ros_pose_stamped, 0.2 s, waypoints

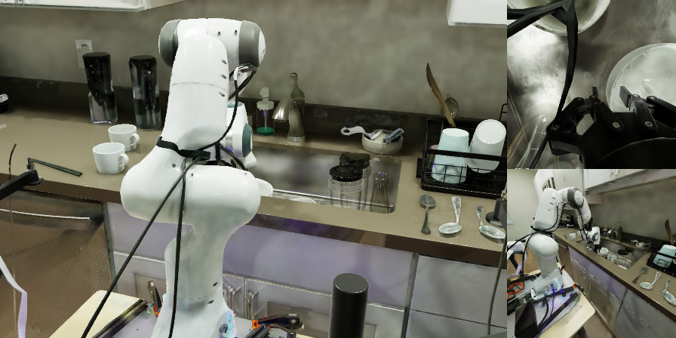R 595 119 -136, 16 0 -99, 99 0 16, 45. Camera -741 -364 604, 87 28 -40, 31 -95 0
pose: {position: {x: 0.5952, y: 0.1193, z: -0.1358}, orientation: {x: 0.706, y: 0.703, z: 0.055, w: 0.057}}
gripper: {position: 0.0450}

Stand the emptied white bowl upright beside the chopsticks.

pose: {position: {x: 0.5978, y: 0.1196, z: -0.1388}, orientation: {x: 0.703, y: 0.706, z: 0.061, w: 0.060}}
gripper: {position: 0.0446}
